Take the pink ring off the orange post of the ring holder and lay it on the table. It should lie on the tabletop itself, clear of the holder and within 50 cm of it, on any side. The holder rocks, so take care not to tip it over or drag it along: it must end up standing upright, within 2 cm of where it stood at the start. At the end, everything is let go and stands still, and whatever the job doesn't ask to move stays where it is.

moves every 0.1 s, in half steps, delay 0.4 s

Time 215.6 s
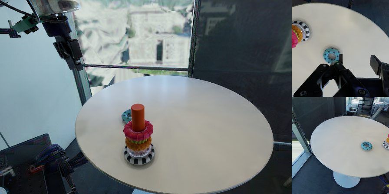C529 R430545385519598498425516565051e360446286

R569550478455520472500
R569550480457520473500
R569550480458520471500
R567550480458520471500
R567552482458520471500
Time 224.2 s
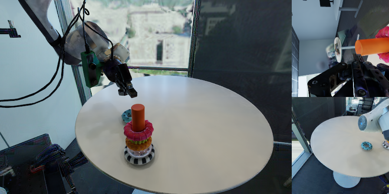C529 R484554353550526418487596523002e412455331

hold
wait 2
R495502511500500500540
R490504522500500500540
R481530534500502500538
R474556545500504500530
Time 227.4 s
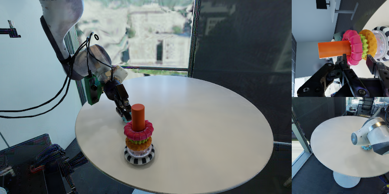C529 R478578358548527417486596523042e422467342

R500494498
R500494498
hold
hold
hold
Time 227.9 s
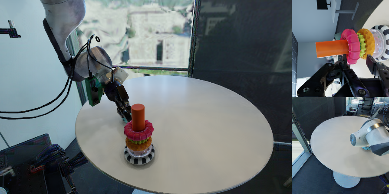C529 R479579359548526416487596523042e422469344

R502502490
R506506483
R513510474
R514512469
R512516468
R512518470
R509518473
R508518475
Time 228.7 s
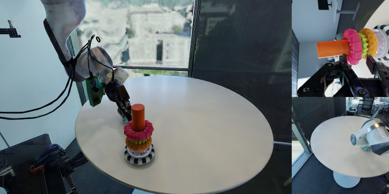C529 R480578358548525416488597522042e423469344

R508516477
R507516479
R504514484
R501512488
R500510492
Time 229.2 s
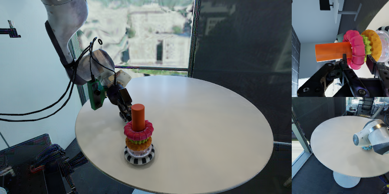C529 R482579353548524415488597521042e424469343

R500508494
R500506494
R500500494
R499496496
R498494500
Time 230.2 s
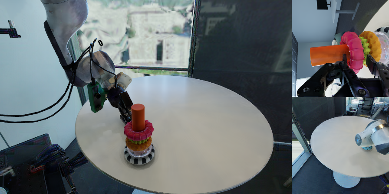C529 R483581351548526416487597523042e424468341

R498502501498500501460
R498502501498500501460
R498500501498500501461
R500500502498500501470
R500500502498500501471
R500500500498500501471
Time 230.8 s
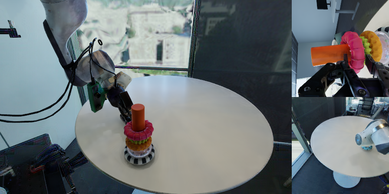C529 R483581351548526416488596523034e424467341

R500490500
R500482500
R500456500
R502432500
R502402500
R499380498
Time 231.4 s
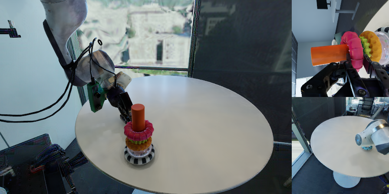C529 R483581351548526416487596523029e423467341

R493378494
R488382489
R487400486
R487416484
R487438484
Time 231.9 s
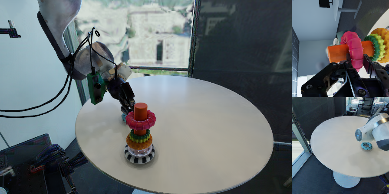C529 R485570353550525417487597521029e420463338

R487456484
R487472484
R487482486
R487488486501506502490
R486490488501506502490
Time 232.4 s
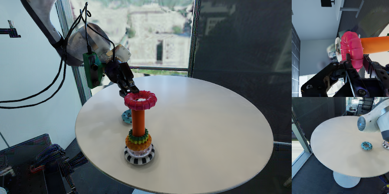C529 R485554353550525417487597522028e412455332

R488490489501506502490
R488490489
R492490490
R493492494
R497496497
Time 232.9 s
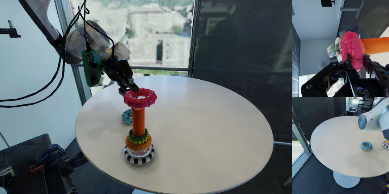C529 R484553353550525417487597522028e410454331

hold
hold
hold
hold
hold
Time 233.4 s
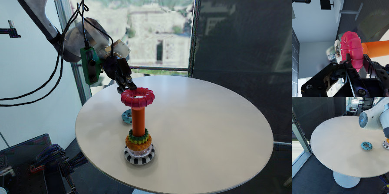C529 R483551351548526416487597523028e409453330

hold
R490502508
R478500515
R453502529
R432502540
R433502543
R428510548507500498490
R428518548510502501490
R426524549514502502490
R445518540510502501490
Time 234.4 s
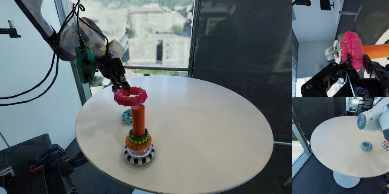C529 R477551354548527416485596522028e408453331

R451534539512502501490
R453550538512504501490
R450570541516504502490
R464562536514504502490
R471576532514502502490
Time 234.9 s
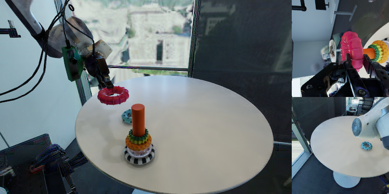C529 R463554362548532418482595526028e405453333

R478588530514504503490
R479602528516504504490
R484584523514504503490
R487590519514504503490
R491594518514504502490
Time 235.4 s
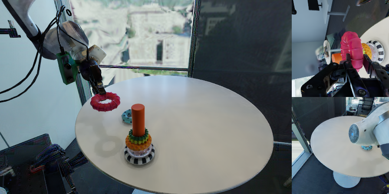C529 R455563366546538420479593532028e406455336

R494598517514504502490
R497600512512504501490
R501594511510502501490
R506582510509500498490
R509562513507498496490
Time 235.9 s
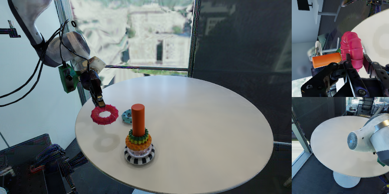C529 R452577368544545423475589538028e410459340

R511552513505498495490
R513546516503498495490
R514542516504498493490
R514540516504498493490
R514540516502498492490
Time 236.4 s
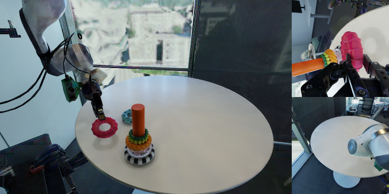C529 R450591368541550424473587542028e414464344

R513532516502498492490
R514532516502498492490
R514532516504498493490
R514532516504498493490
R514528516504498493490
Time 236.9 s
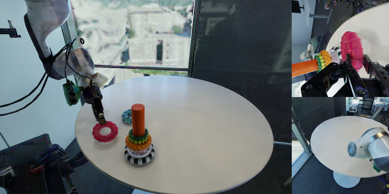C529 R450595368541550424473586542028e416466346

R513524514504498493490
R513520514504496493490
R513518514502496492490
R513516514502496492490
R513516514501498494490
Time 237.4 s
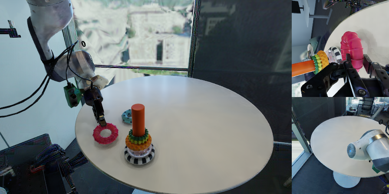C529 R450598368540550424473586543028e417468347

R512516511
R508512508
R505508505
hold
hold
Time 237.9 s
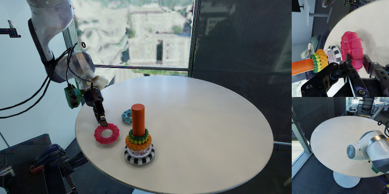C529 R451599369542550424474587543028e417469348

R500496500
R499496498
R499496498
R499496498
R499496498
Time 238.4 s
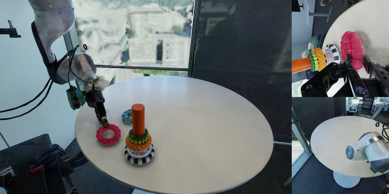C529 R452600370542550424475587543028e418470349

R499496498
R499496498
R499496498
R499496498500498500514
R499496498500498500509
R499496498500498500509
R499496498
R495494503
R494494509
R486486521
R480480532
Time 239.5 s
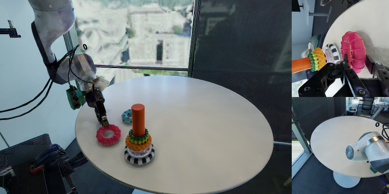C529 R452600370543550424475587543038e418470349

R473462543
R469446550
R466426551498506501540
R466412551497506503540
R471420540497506505540
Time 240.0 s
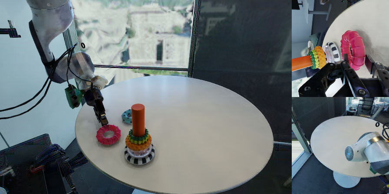C529 R450599372545550426475587543037e416469350

R476432529499506506538
R484460514499506506529
R489480503497506505520
R492494498496506507512
R493500496494506507500
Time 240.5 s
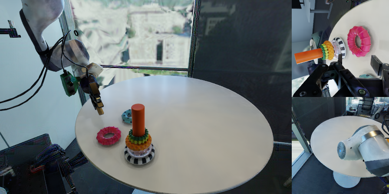C529 R446586381546550426476587544062e411466349

R490502498496506507500
R492502498497506505500
R494502500497504505500
hold
R500504502
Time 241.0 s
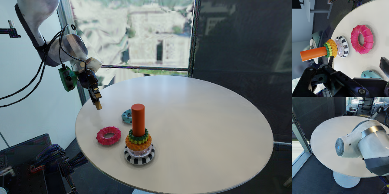C529 R445582383546550426476587544087e409464348

R500506502
R500506500
R500506500
hold
hold
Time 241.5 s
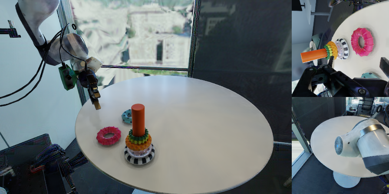C529 R444582382543550425475587543087e409464348

hold
hold
hold
hold
hold
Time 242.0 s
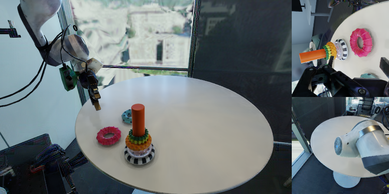C529 R444583383543550425475587543087e410465349

hold
hold
hold
hold
hold
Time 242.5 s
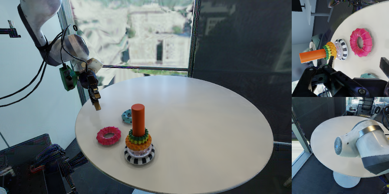C529 R444583383543550425475587543087e410465349

hold
hold
hold
hold
hold
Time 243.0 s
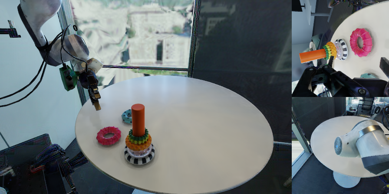C529 R444583383543550425475587543087e410465349

done
